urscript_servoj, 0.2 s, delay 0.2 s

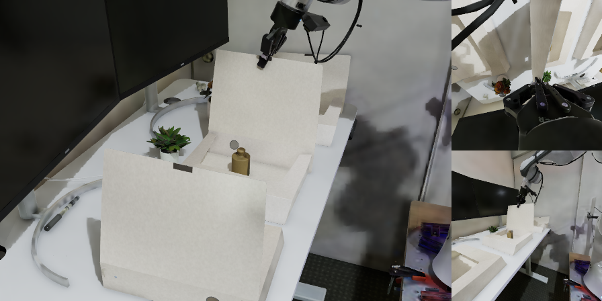R joints -11 -5 -9 -106 19 118 -18, 596 -158 284, 37 17 -91, 10 97 22, 3. Camera 242 1088 745, 30 -81 -50, -94 -35 1
servoj([-0.1990, -0.0786, -0.1637, -1.8450, 0.3231, 2.0586, -0.3122])
rq_move(247)

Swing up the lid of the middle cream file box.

servoj([-0.1512, -0.1985, -0.0407, -1.9850, 0.0899, 2.1930, -0.1024])
rq_move(254)
